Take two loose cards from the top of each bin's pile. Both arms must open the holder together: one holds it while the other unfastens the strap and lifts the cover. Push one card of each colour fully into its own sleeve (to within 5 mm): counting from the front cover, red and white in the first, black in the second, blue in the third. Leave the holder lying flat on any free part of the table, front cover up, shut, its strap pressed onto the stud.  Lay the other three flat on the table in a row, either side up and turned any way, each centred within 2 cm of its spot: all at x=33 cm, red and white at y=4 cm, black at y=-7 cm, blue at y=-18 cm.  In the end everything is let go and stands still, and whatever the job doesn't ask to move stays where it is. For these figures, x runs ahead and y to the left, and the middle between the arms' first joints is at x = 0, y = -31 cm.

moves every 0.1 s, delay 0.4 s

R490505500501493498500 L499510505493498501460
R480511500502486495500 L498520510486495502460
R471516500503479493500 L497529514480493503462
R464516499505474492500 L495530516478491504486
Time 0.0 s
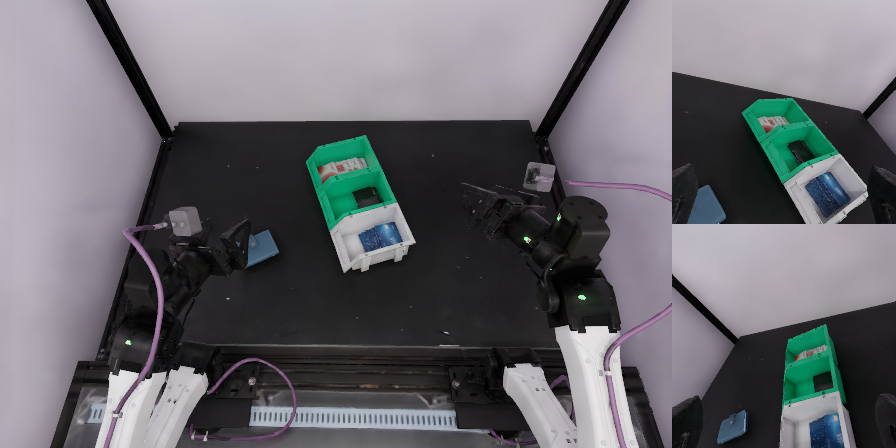C559 R556649360456522587581551528087 L446662354537517591587458472087

R461513497507472492500 L492523515480489504492
R460509495509471492500 L491517514482489504500
R460508494510470492500 L492516514482489503500
R461508494510470492500 L492517514482489503500
R461508493511470492500 L493518514481489503500
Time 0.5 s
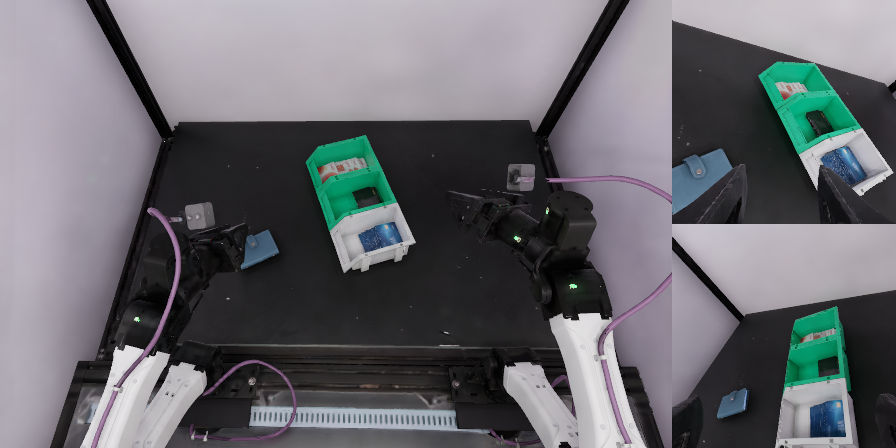C559 R550656361445528579579547538087 L447675358533539586590458485035

R461508492511470493500 L493518514481489503500
R462507492511470493500 L494517514482489503500
R463505492511470494500 L494518514482489504500
R463502492511470494500 L494518514482490504500
R463499491512470495500 L494517514482490504500
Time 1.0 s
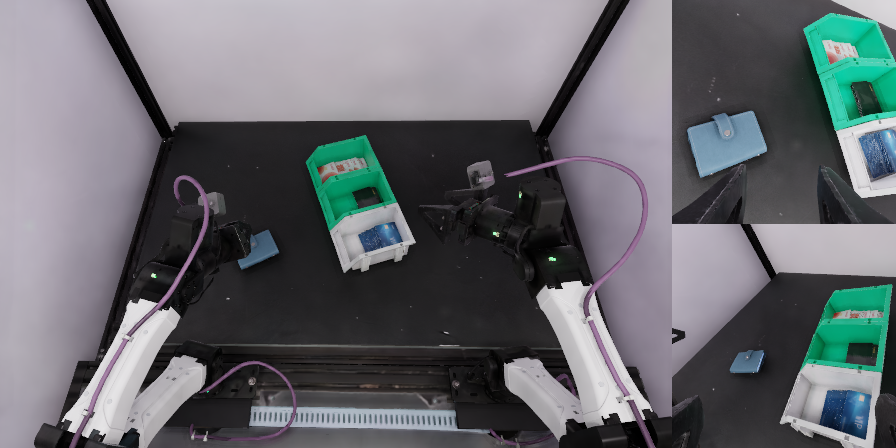C559 R537664362427533560568539562087 L445688364520564574593463507035

R463500490511470495500 L493516514482490504500
R464503489509470495500 L493517514481489504500
R465505489508470495500 L493518513481489504500
R466506488507470495500 L492519513480489504500
R467507487506470495500 L490521511481489504500
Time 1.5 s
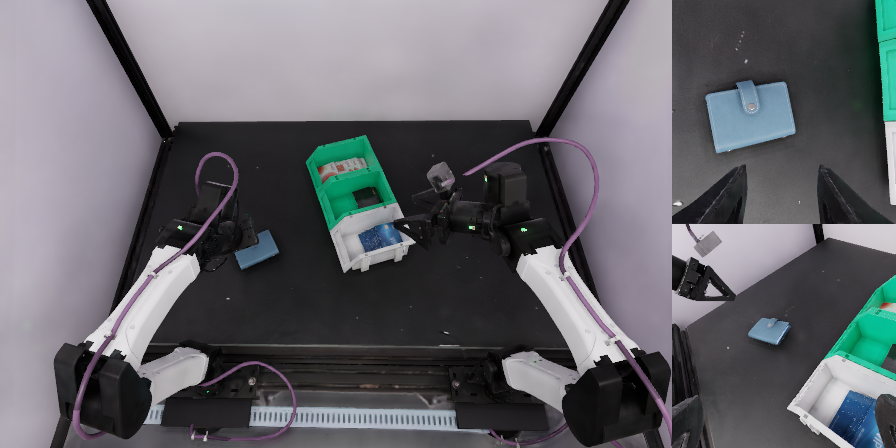C559 R525672362415539536549529583087 L444702369509584553593474526035

R468507486506471495500 L489522510481489504500
R477502485504477498500 L490513506487491503500
R483499484503482499500 L491511503491494502500
R488496485501485501500 L492508502496496500500
R487493487501487502500 L492509504497497500500
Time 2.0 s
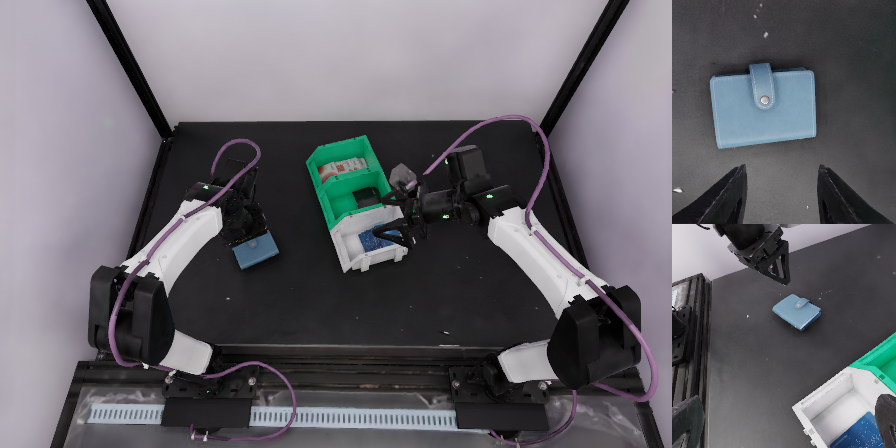C559 R513678362413547512523519595087 L444713374500596528591488540035

R487494489500488502500 L493511504498497499500
R489494488499489502500 L495511504498498499500
R490492489499490503500 L497510503
R490491489499491503500 L497510502498499498500
R490491489499492503500 L496511500497499498500
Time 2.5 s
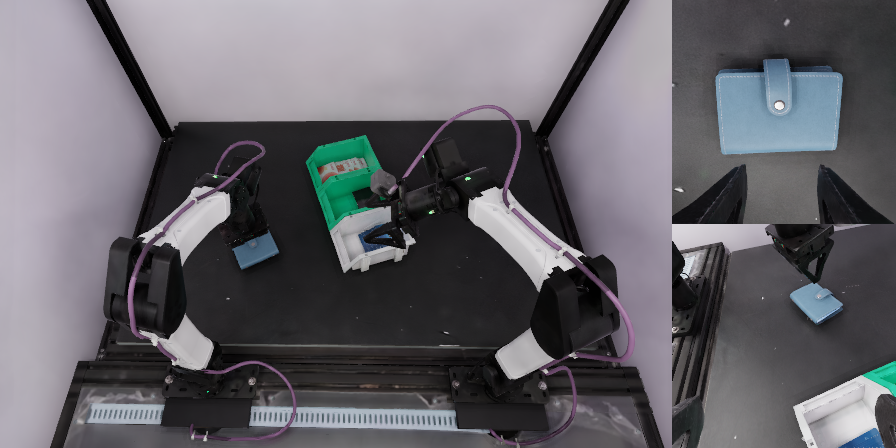C559 R508682361415552499508514599087 L442720375497598518589495545035

R490491489498492503500 L496511500497499498500
R491491490498493503500 L496510500
R492491491498494503500 L498508499
R493491490498495504500 L498505498
R494490491498495504500 L497503498
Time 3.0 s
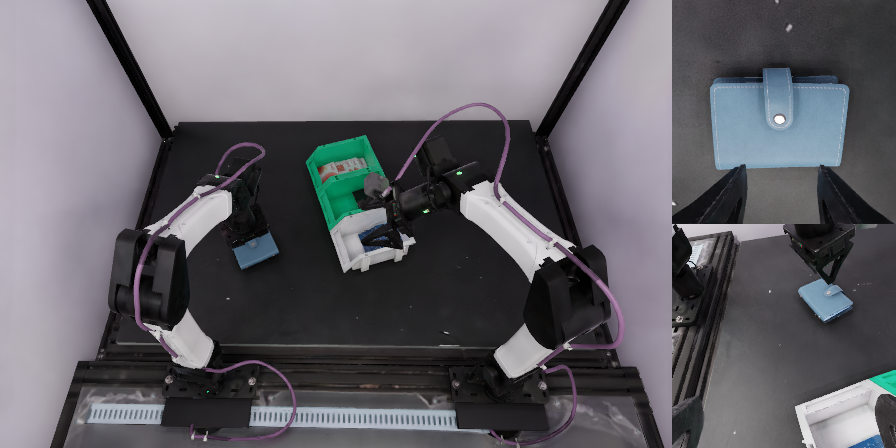C559 R506683360416554495502513599087 L441724377497599516588495547035

R494489491498495504500 L497502498
R494490491498495504500 L497501497
R494489492498496504500 L497502497
R495491492498496504500 L497501497
R497493494498497503500 L499501497
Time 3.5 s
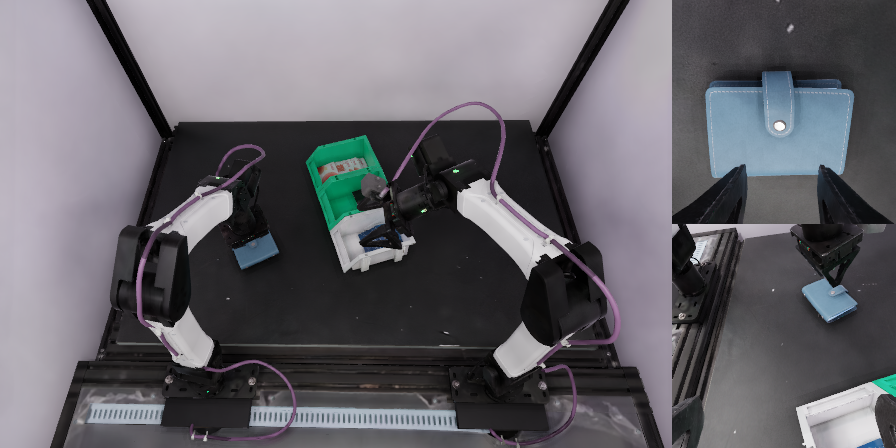C559 R505684360417555493500513599087 L441726377498599516588494547035

R498496496 L500500498
R499498498 L500500498
L500500498
L500500498
L500500498
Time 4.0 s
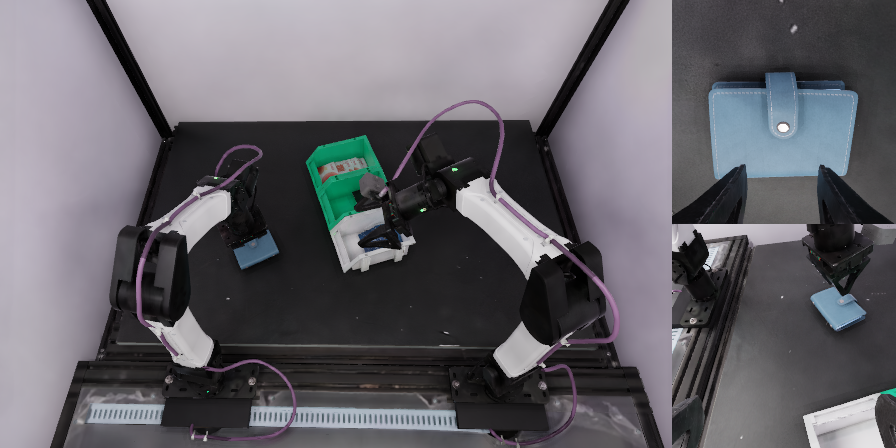C559 R504681358415552489496514599087 L440726377499599516588494547035

hold
L499509502
L498516506499500501500
L498517506
L498517508
L498513511
L498511513504501501500
L498511512503501501500
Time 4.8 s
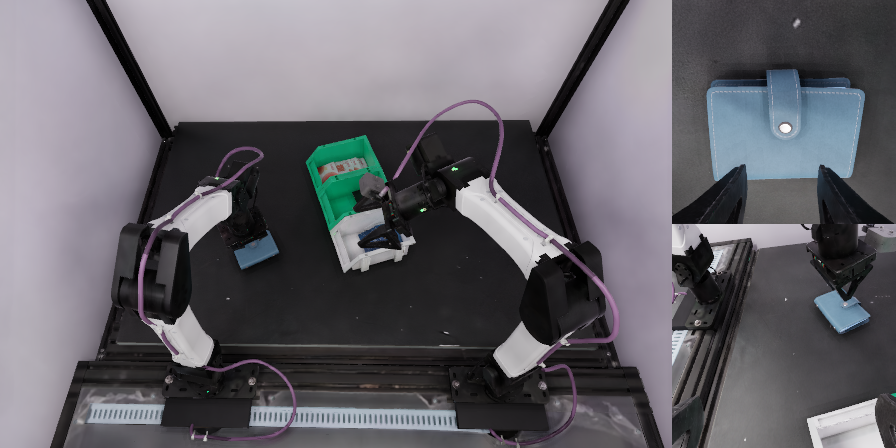C559 R504681358415551488495515599087 L440729376498599513588496547035

L499508511503501501500
L499507509503500500500
L499507509504500500500
L499505507503500500500
L499506507503500500500
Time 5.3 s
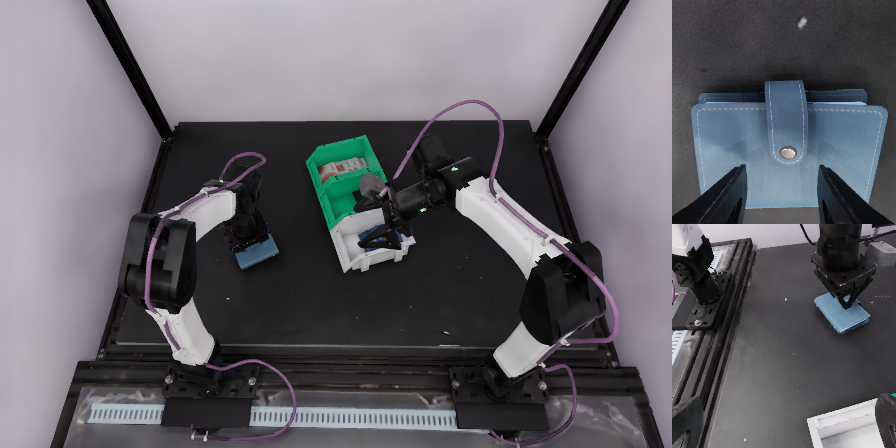C559 R504681358415551488495515599087 L440734377498599511589497546035

L499506507503500500500
L499505507503500500500
L499503506
L499502506
L499502506
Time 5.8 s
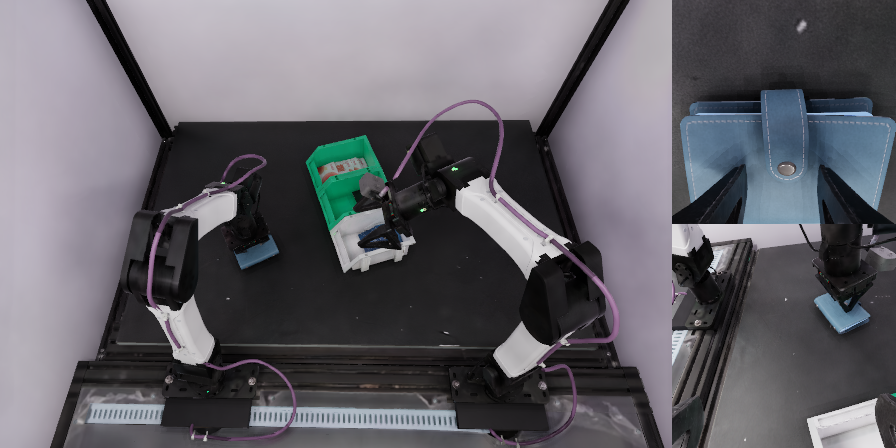C559 R504681358415551488495515599087 L440737378498599511589497546035

L499502506503500501479
L499502506503499501478
L501502507503500500486
L501502505502500500495
L501502505502500500495
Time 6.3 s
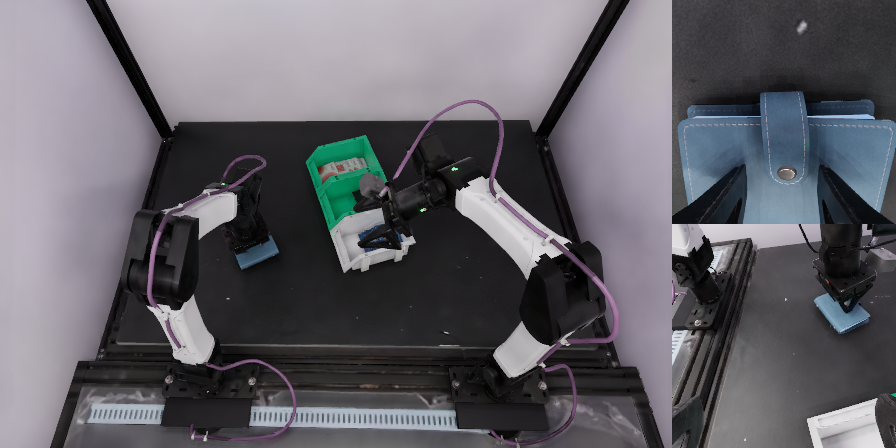C559 R504681358415551488495515599087 L439737378497599511589497546032

L501502505502500500495
L501502505502500500505
L501502505
L501502505
L501502505
L501502505
L501502505
L501502505
L501502504
R488509500 L501498505
R477519499 L501495505
R467528498 L501492504
R473528498 L501491504
R473528502498503500500 L501490499502502500500
R472526504499504500500 L500489494502505500500
